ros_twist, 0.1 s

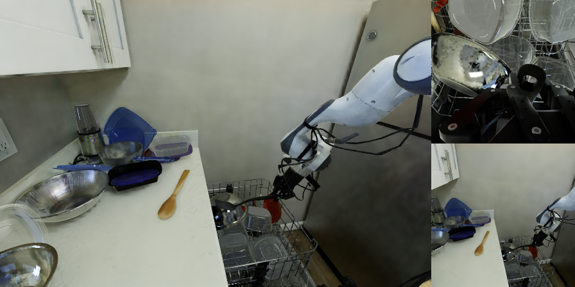R 555 34 -89, 13 46 -88, -99 12 -8, 28. Camera 0 496 488, 87 -26 -41, -28 -96 2

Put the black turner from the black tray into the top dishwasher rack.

twist: {linear: {x: 0.004, y: 0.054, z: -0.135}, angular: {x: 0.10, y: -0.01, z: 0.00}}
gripper: {position: 0.000}
